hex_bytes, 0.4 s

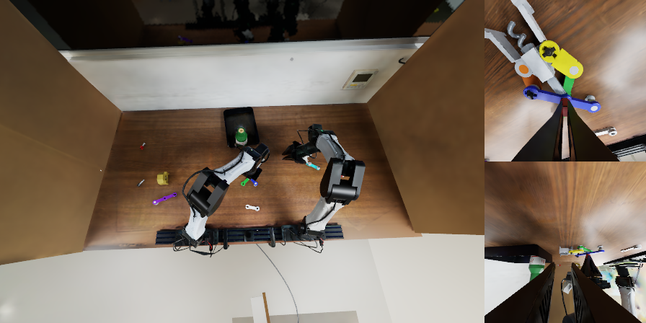R 209 816 348, -65 76 0, -2 -1 -100, 23. L 30 866 261, 0 100 -2, 85 -1 -53, 6. Camera 910, -1 93 37, 100 1 0

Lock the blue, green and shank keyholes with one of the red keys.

83C8247CF800800800C398057FC8008067FD958FFF
